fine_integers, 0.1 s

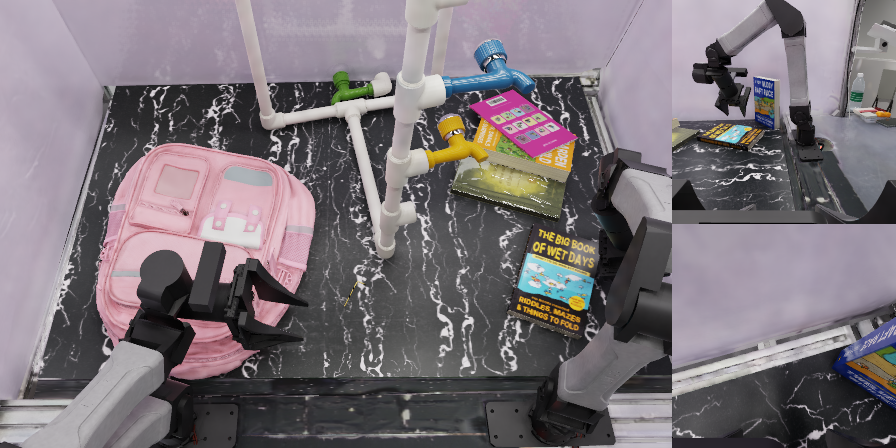R 258 -464 53, -18 -58 -79, -96 28 1, 71. L 119 95 172, -11 -99 -1, -99 11 2, 52. Camera -175 17 953, 51 2 -86, 0 -100 -3
25798,-46414,5329,15439,-20447,5091,7123,11926,9468,17178,11404,-12511,11107,5196

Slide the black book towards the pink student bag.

26010,-46364,5190,15601,-20498,5071,7196,11925,9468,17177,11403,-12511,11107,5218
